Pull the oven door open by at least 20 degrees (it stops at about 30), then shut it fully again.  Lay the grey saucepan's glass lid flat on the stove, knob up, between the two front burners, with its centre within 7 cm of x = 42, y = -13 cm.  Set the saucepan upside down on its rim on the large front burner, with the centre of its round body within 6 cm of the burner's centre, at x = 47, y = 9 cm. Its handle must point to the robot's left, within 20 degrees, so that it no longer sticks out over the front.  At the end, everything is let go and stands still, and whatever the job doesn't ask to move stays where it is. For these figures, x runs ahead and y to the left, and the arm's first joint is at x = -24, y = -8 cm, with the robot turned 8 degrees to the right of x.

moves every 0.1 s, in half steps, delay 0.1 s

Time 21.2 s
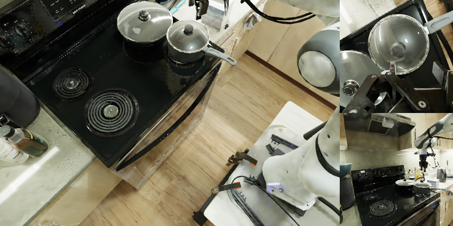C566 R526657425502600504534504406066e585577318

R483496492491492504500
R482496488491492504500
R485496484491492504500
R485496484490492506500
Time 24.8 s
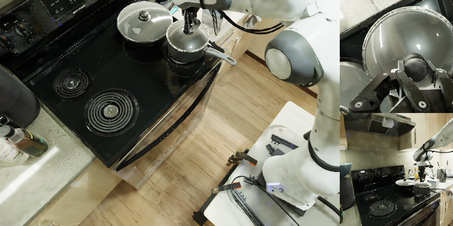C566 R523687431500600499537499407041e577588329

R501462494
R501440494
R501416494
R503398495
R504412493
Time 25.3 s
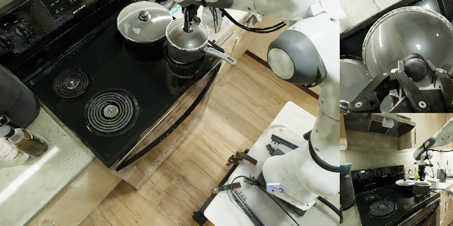C566 R523682431499600500537500407041e578587328

R505436495
R509462498
R509478498
R508482500
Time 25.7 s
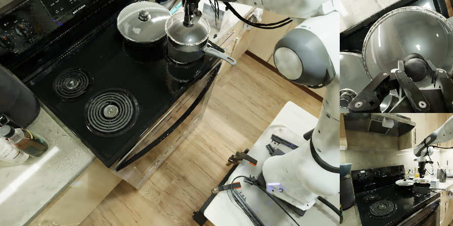C566 R522675431498600500537501407041e580585327

R508482502
R503484503
R503488503
R501494502
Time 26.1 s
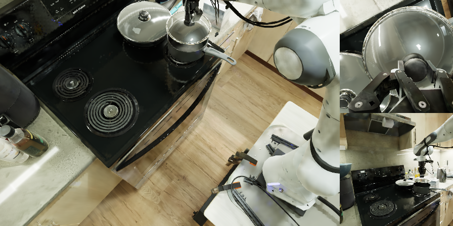C566 R523674431499600500538500408041e580585327

hold
hold
hold
hold
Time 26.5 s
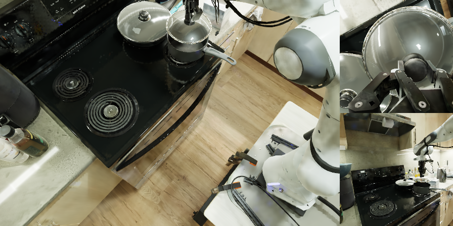C566 R523673431500600500537500407041e580585326

R484502482500504500490
R464502461500510500490
R444502440500516500490
R432500422500518500490
R439500426500516500490
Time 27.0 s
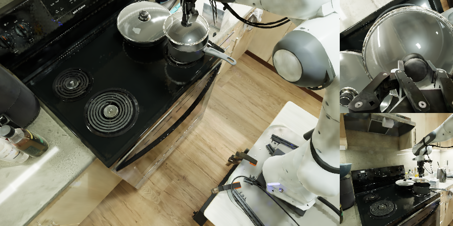C566 R519673427500600500532500405041e579585325

R442498425500516500490
R444498423500518502490
R443500421501520502490
R459500437501514502490
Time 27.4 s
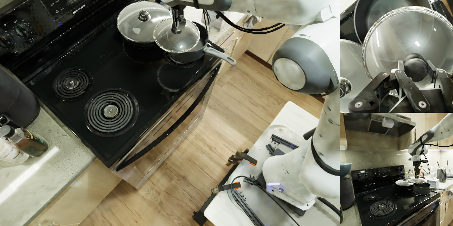C566 R509672418501600499523499403041e577583321

R456500436502514500490
R452502435501516502490
R443502429503518503490
R454502442503514503490
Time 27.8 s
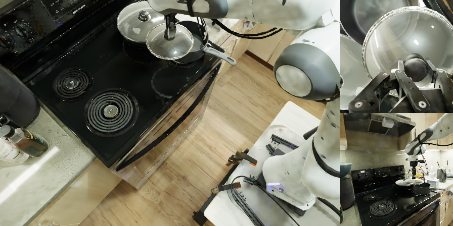C566 R502672409501600499514498401041e576582318

R453508439503514503490
R449512437503516503490
R442518431503518503490
R456516444503512503490
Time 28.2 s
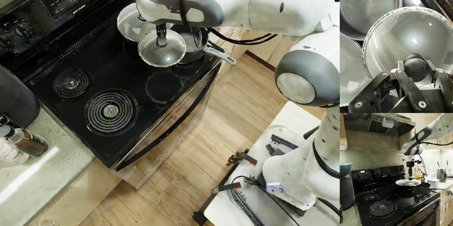C566 R494672401501600499506499400041e574582315

R457530447503512503490
R459546449503514503490
R455560446503516503490
R460580451501512502490
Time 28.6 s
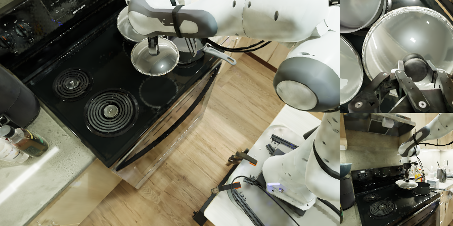C566 R487676393501600499499499400041e572582313

R466596461501508502490
R472604473501506502490
R481606483
R486600490
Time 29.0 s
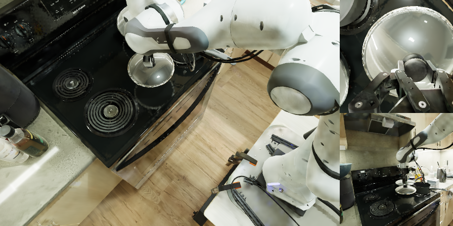C566 R483687387501600499494499400041e569584313

R489588493
R489560493
R490548491
R490542491
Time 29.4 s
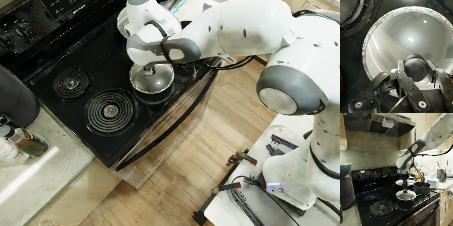C566 R483698387502600500494500400041e566587314

R490540491501502506490
R490542491
R490538491
R490534489
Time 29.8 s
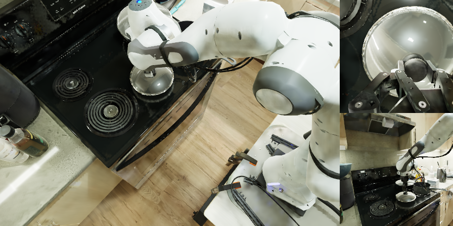C566 R483703387502600500494501400041e564588315

R490532489
R492532490
R492532492
R492528492
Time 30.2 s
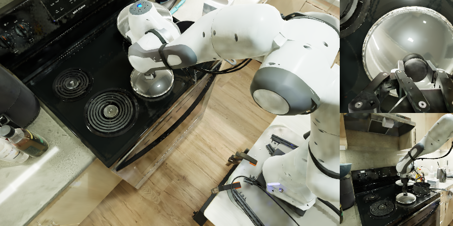C566 R483706387502600501494501400041e563589315

R492522492
R492516492
R492514492
R494512492
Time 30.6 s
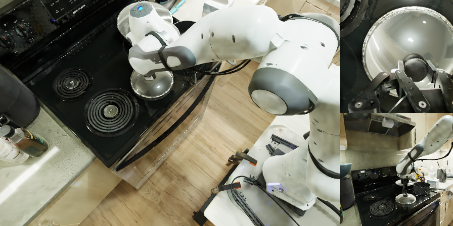C566 R482708387501600501493501400041e563590316

R497508495
R501508496
R503506497
R503506497
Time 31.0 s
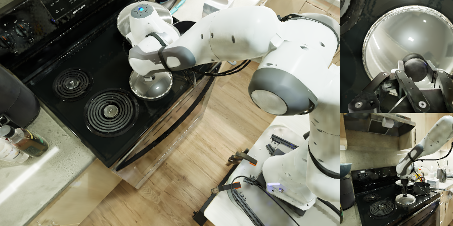C566 R481708386500600500492500400041e563590316

R503506497
R503504497498498500526
R505502497499498498526
R505494497499498498531
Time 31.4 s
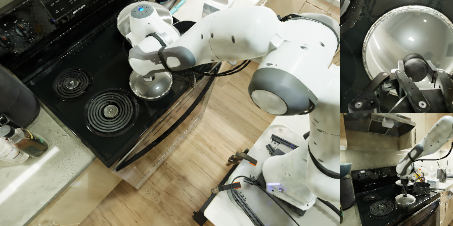C566 R481708386499600500492500400044e563590316

R502486499500498500525
R501458502500498500516
R501432502500498500508
R503398503
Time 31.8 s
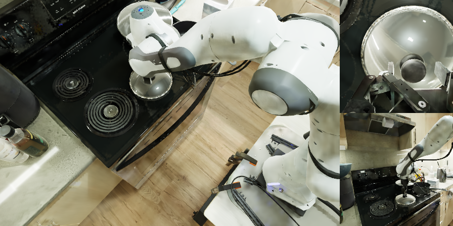C566 R481708386499600500492500400072e563589315

R508372502
R510364500
R512366503
R515392508499500494500
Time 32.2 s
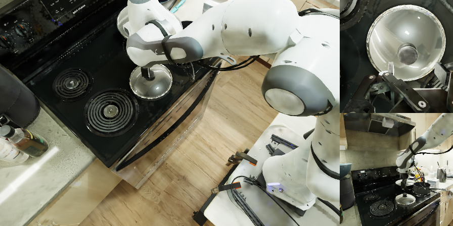C566 R480693385497600500493499400072e568585313

R516416510502500492500
R516448512502500492500
R516470512502502490500
R514482511500502492500
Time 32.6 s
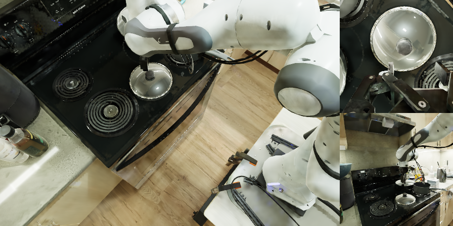C566 R480682384496600499494499400072e571582311

R514486511500502492500
R512486511502502492500
R511486513502502492500
R507486512502502492500
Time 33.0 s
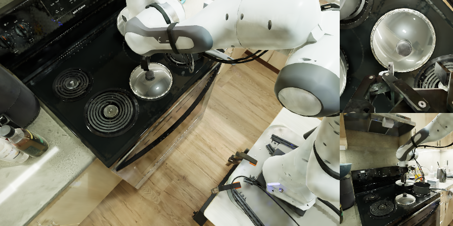C566 R481682385497600499494499400072e571581311

R504490509
R501496506
R498504501
R496508501
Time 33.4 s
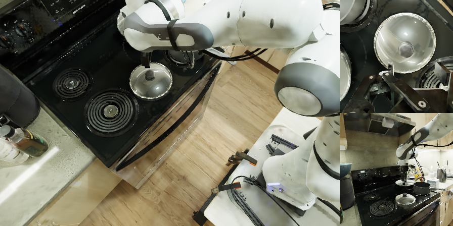C566 R482679386500600500493500400072e571582311

R496508499
R496504499
hold
hold
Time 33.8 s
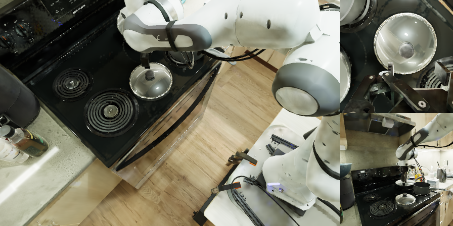C566 R482680386501600500493500400072e571582312

hold
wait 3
R506500499e504496499
R517504498503504497500e507494496
R537506499506508491500e514488491
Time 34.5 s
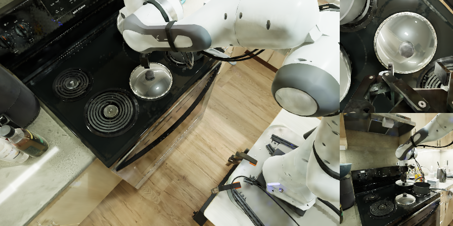C566 R482680386501600500493500400072e570582312

R561510494510512484500e522480487
R585514489515516479500e534472479
R607512482519520474500e545464474
R625506476523522473500e557456466
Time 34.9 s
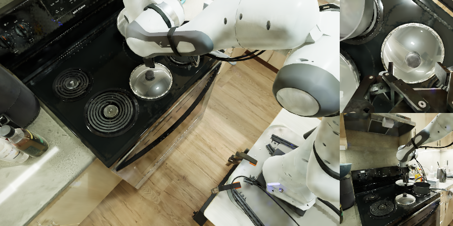C566 R489682389510599507487508401072e571581311

R638502471529522472500e567450460
R647498469536522471500e576446456
R652494466539520472500e583446452
R650492464545518476500e588448449
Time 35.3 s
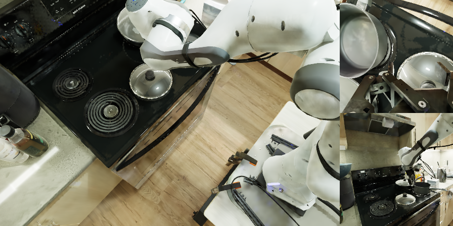C566 R507683390528593522478528407072e577577307

R648488465548514481500e591450446
R642484464553510486500e595452445
R634482464554506490500e598456443
R624482462554500496500e600460444
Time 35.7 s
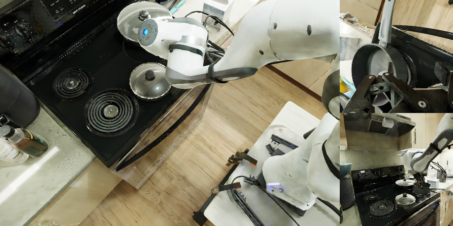C566 R526682390542580543476555420072e585572302

R610482460551496500500e598464443
R596482459550492506500e597470445
R584484458545488509500e593474446
R572486457540484512500e589478447
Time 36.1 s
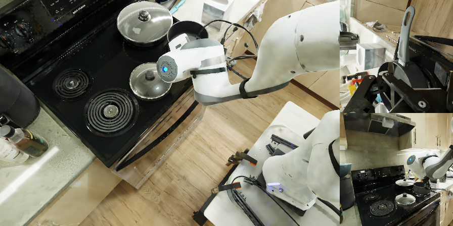C566 R540679389544563564478577440072e595568297

R562488455536484513500e584482450
R551492457530484513500e577486454
R544494461524484512500e569490459
R537496466516486510500e558492464
